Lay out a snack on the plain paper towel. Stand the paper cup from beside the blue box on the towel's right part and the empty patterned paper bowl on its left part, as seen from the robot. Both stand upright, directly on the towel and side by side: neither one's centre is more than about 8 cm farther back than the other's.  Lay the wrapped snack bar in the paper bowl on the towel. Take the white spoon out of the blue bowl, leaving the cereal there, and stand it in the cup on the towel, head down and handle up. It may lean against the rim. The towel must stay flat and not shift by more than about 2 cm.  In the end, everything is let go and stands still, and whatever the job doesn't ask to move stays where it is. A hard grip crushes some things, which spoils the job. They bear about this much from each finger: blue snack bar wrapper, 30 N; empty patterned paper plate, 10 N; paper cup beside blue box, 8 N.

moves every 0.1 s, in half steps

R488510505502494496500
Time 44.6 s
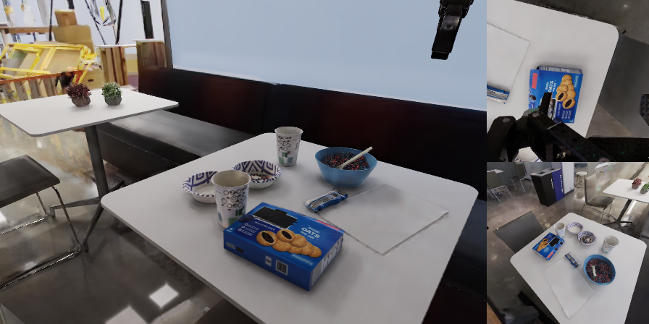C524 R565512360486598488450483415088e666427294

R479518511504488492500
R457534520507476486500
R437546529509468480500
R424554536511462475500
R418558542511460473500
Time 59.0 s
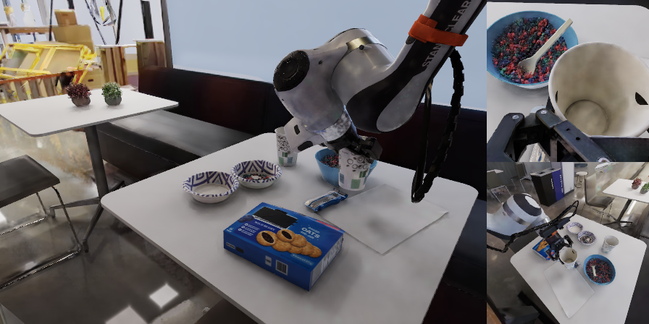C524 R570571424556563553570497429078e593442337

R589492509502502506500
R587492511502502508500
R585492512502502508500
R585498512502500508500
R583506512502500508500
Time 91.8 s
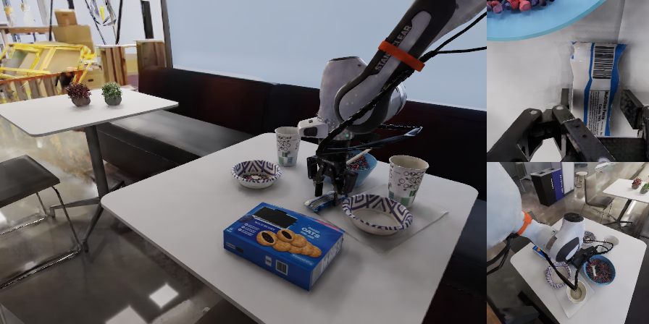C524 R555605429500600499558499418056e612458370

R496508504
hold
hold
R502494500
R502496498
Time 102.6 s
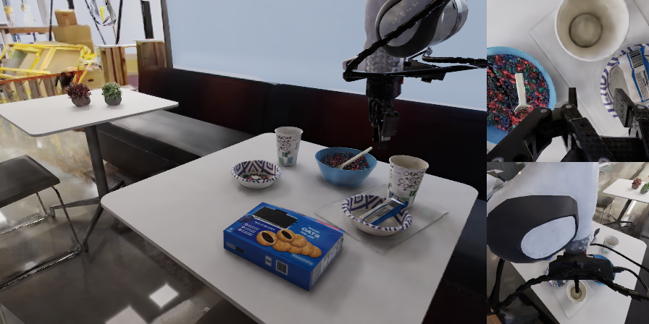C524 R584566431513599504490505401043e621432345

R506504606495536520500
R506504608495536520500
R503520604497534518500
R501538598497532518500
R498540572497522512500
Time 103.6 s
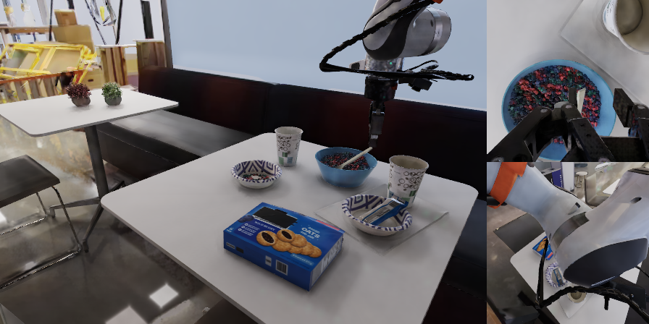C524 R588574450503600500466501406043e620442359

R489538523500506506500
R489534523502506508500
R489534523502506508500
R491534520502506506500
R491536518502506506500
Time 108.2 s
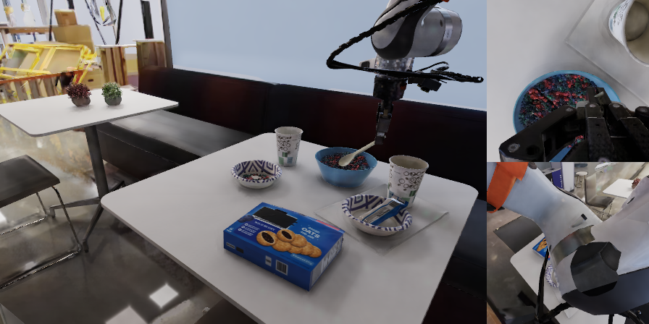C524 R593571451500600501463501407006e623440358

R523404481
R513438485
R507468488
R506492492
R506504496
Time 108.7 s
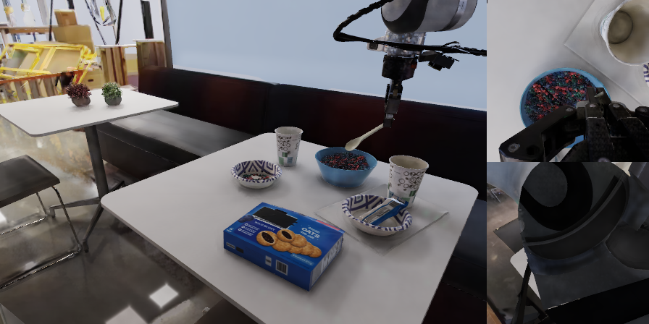C524 R595561449500600501463501407006e625435351

R504506498
R502502502
R502502504
R502500504
R500500504
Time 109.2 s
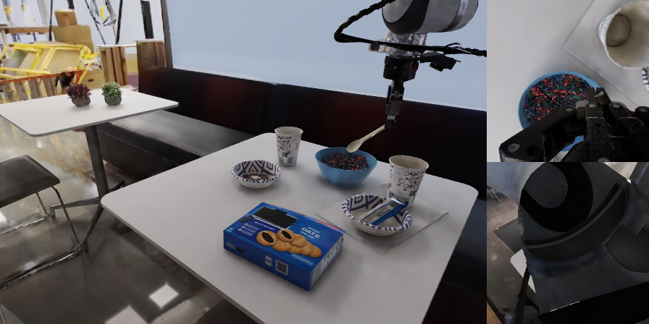C524 R596561448500600500463500407006e625435351

R496500504
R494500504
R496500506
R498500506
R500502506
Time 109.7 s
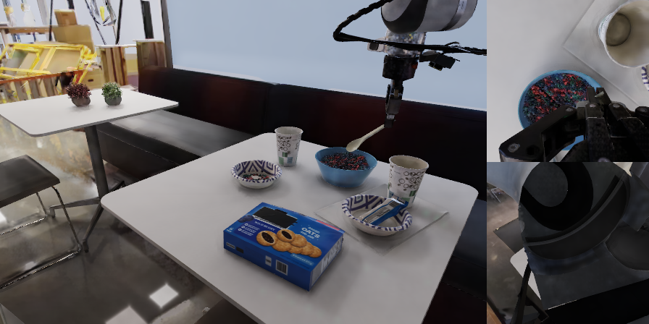C524 R596561449500600500463500407006e625435351

R500504504
R500504502
R500504502
hold
hold
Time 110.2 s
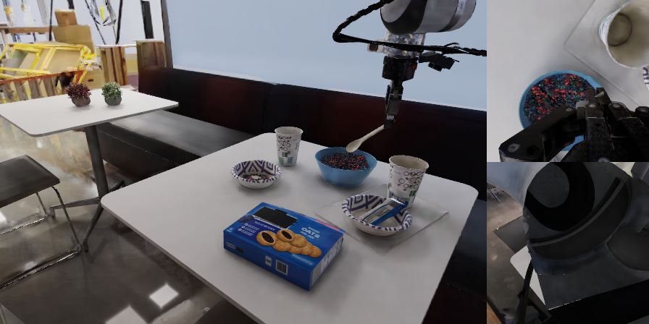C524 R596561449500600500463500407006e625435351

hold
hold
R505490490498500494493
R511482481495500488493
R526464463491500472493
R539446448488500461493
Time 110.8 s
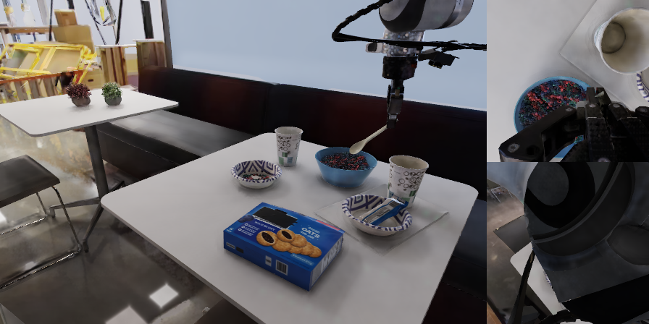C524 R597560446506600495464498407006e624435351

R547430435485502451493
R548420431487502449493
R552418429487502447493
R554422431487502447493
R555458435492504454493
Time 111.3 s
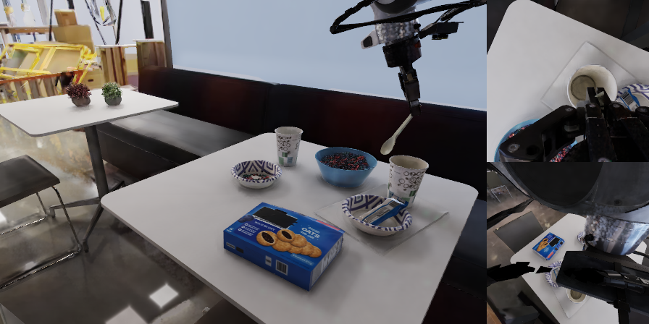C524 R605547433536592483465497407006e622433346

R551494443494504462493
R542536458499502474493
R536566468501502482493
R525586481503502488493
R514592493508500492493
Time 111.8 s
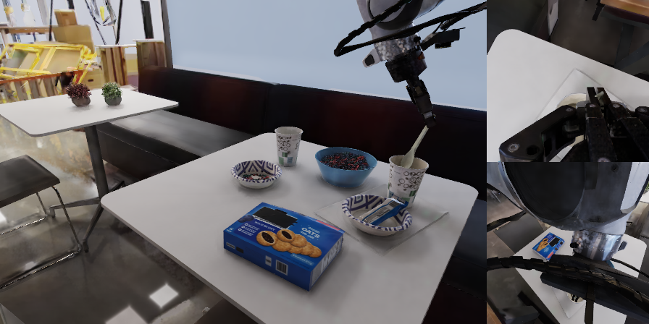C524 R610554426547586478463496407006e620434347

R508572500510500495493
R502562504510500495493
R500552506510500497493
R500546508510500497493
R500544508508498498493
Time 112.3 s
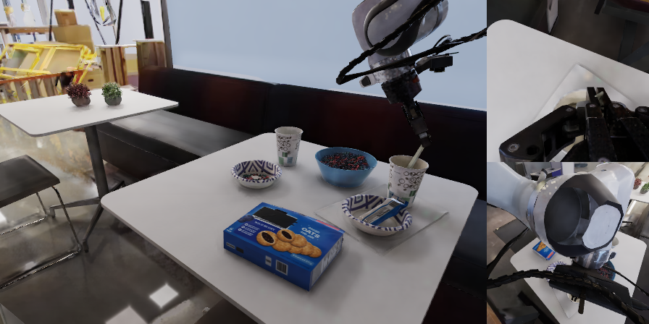C524 R609565425547586478463496407006e617437351

R502532506508498496493
R502528506508500496493
R502524508510500495493
R503524510510500497493
R503524510510498497493
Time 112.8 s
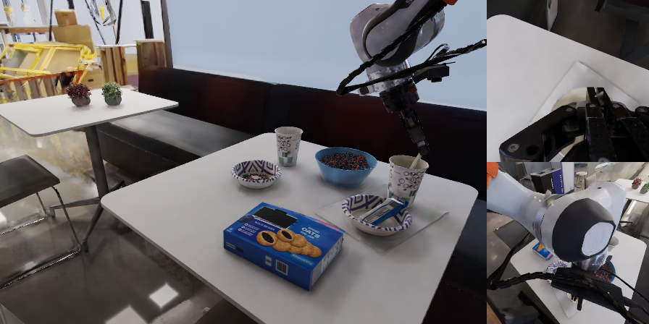C524 R609570425547585478463496407006e616439354

R503524510508498498493
R502524508508500498493
R502518508508500498493
R501512510510500497493
R501508510510500497493
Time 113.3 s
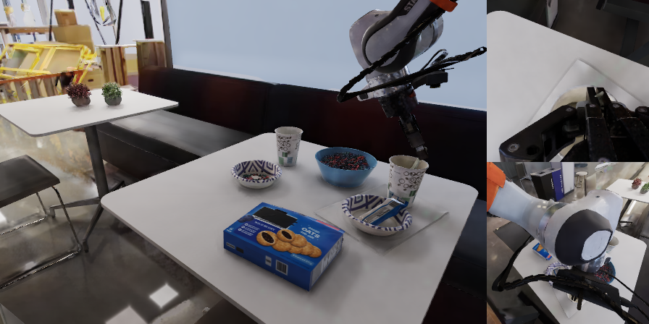C524 R609573425547585478463496407006e615440355

R501504510510500497493
R502504508508500498493
R502504508508498498493
R502504506506498498493
R502504502
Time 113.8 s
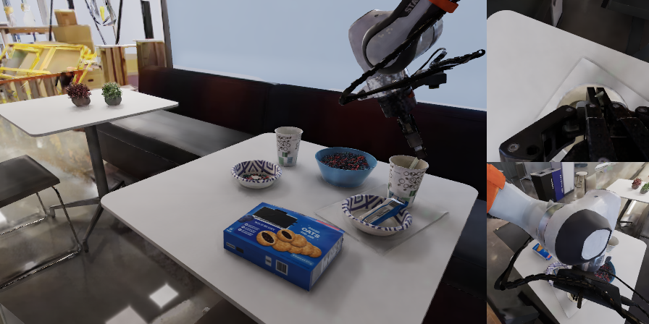C524 R609573427548586481463499407006e615440355

R502502498
R502502496
R502500496
hold
hold
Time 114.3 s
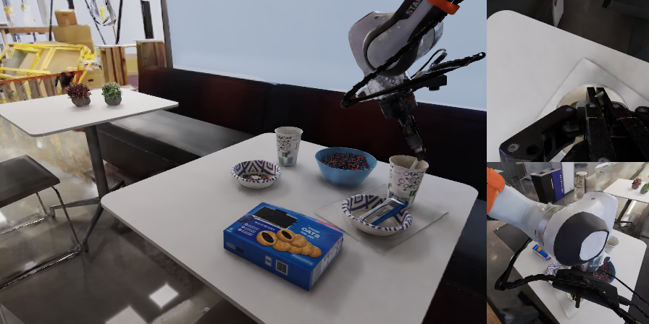C524 R609573426548585481464500407006e615441355

hold
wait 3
R500496500500500500528
R500496500500500500528
R500496500500500500527
R500496500500500500518
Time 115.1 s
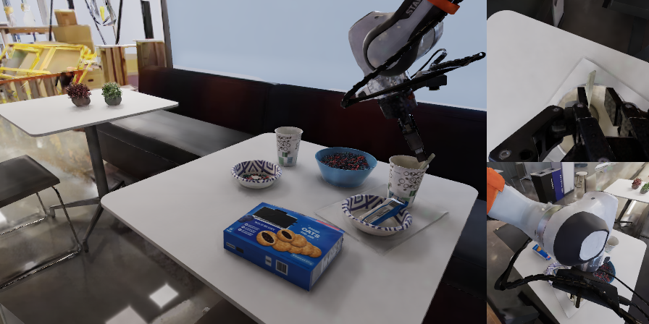C524 R609573426548586481464500407030e615440355

R500498500500500500509
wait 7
R498480500
R496458502
R478418495502500506540
R459384486505500512540
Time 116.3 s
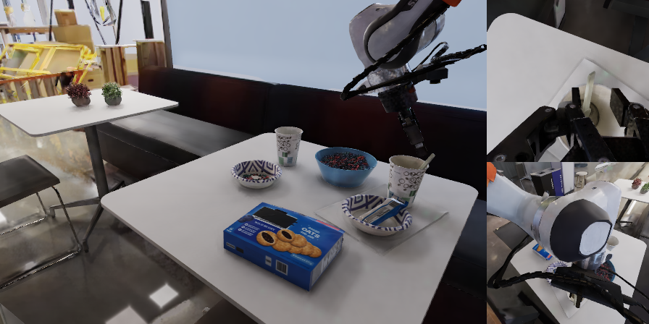C524 R608568427548586483463502407042e617438351

R430372460507500526540
R408374433510500538540
R397384413510498546533
R395392405512496547524
R412416418512496541514
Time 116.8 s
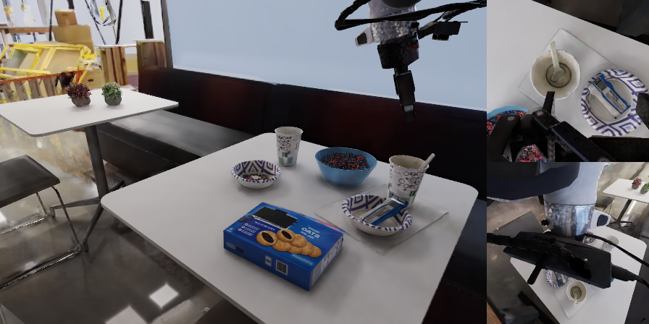C524 R591546418529595490462502408086e624427334

R430436434510496536505
R460464456505496524500
R477486477503496516500
R487498491501498510500
R488504497498498508500
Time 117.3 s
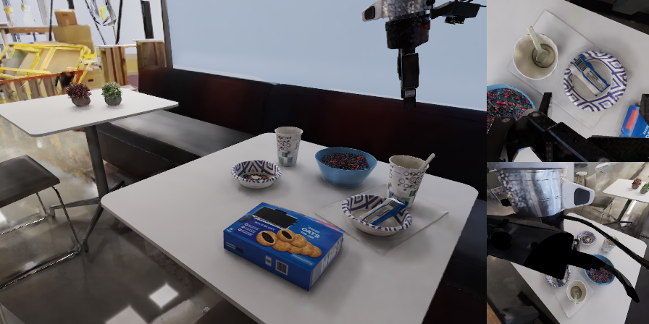C524 R586539411519598494462502407088e630423322

R486504501498498506500
R486502503498498506500
R490500503498498506500
R492500502
R496500504
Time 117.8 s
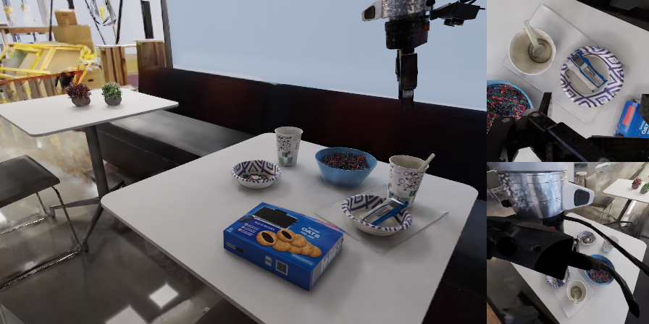C524 R585540411516599494463500407088e630423322

hold
hold
hold
hold
hold
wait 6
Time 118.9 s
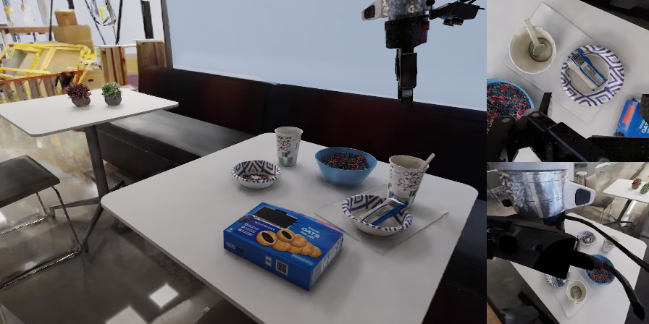C524 R584539411515599494463500407088e630423323

hold
hold
hold
hold
hold
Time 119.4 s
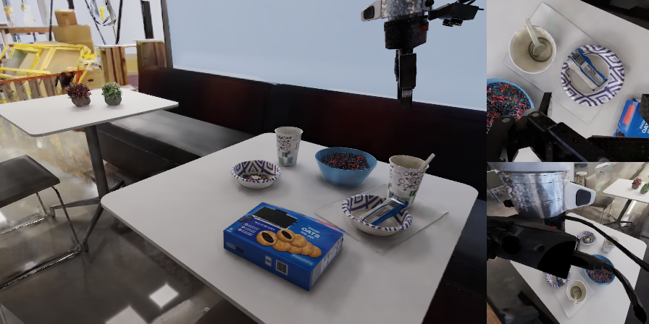C524 R584540411516599494463500407088e630423323

done
